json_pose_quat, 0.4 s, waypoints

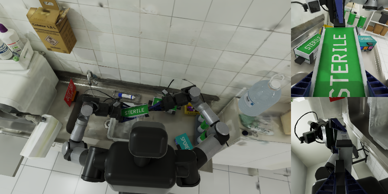R 343 -38 227, -23 96 -18, -17 -22 -96, 16. L 321 82 189, 7 -96 -28, -97 -13 22, 80. Camera -109 -14 1239, 47 1 -88, 5 -100 1
{"right": {"position": [0.343, -0.038, 0.227], "rotation": [0.624, -0.768, -0.004, 0.144], "gripper": 0.016}, "left": {"position": [0.321, 0.082, 0.189], "rotation": [0.457, 0.642, -0.474, 0.391], "gripper": 0.080}}

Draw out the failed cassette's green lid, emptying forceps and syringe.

{"right": {"position": [0.345, -0.041, 0.226], "rotation": [0.621, -0.771, -0.001, 0.141], "gripper": 0.000}, "left": {"position": [0.324, 0.090, 0.184], "rotation": [0.450, 0.652, -0.472, 0.388], "gripper": 0.060}}
